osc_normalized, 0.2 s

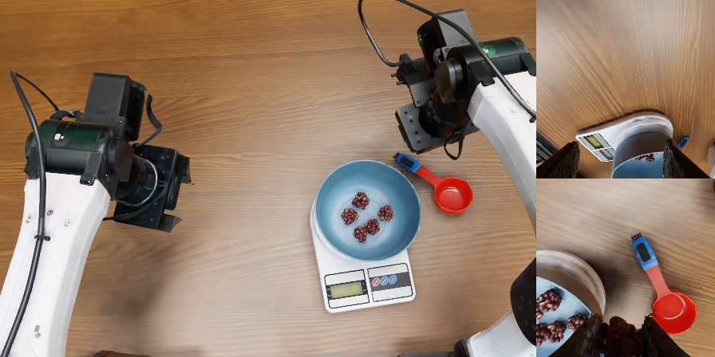R 345 -192 165, 10 3 -100, 30 -96 0, 20. L 250 167 209, 8 -29 -95, 96 -25 15, 48. Camera 33 42 912, 33 0 -95, -4 -100 -1

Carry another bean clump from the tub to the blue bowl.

[-0.132, 0.110, 0.005, -0.013, 0.039, 0.131, 0.80, 0.000, 0.000, 0.000, 0.000, 0.000, 0.000, -0.08]
